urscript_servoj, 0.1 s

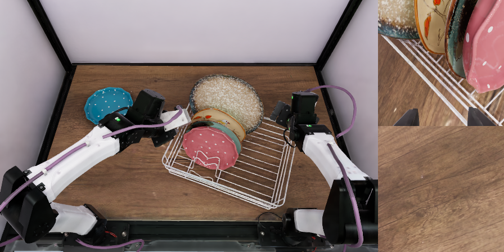R joints 0 73 44 -13 12 23, 365 -340 158, 72 -22 -66, -40 -90 -15, 88. L joints -39 77 62 -33 5 33, 285 63 206, 48 -47 -74, -87 -38 -32, 29. Camera -178 7 935, 54 1 -84, 0 -100 -1
servoj([0.0077, 1.2770, 0.7687, -0.2251, 0.2163, 0.3940]) # right
rq_move(0) # right
servoj([-0.6733, 1.3384, 1.0845, -0.5807, 0.0795, 0.5692]) # left
rq_move(169) # left

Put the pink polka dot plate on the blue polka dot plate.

servoj([-0.7906, 1.3848, 1.1541, -0.5761, -0.0194, 0.7382]) # left
rq_move(166) # left
